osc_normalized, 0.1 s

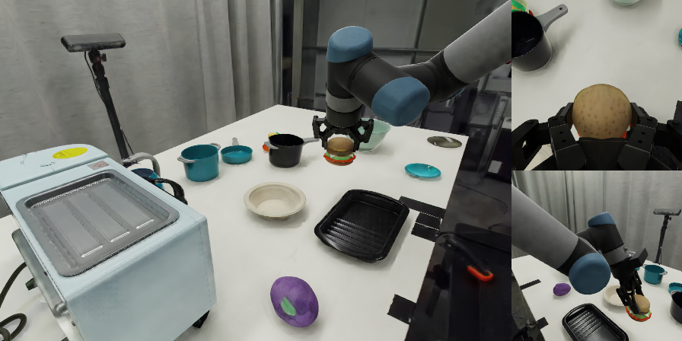R 489 -202 148, 12 -48 -87, -97 -26 1, 62. Camera 286 491 442, 49 -74 -46, -84 -55 -3

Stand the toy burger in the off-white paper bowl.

[0.096, 0.132, -0.019, 0.000, 0.000, 0.000, 0.47]
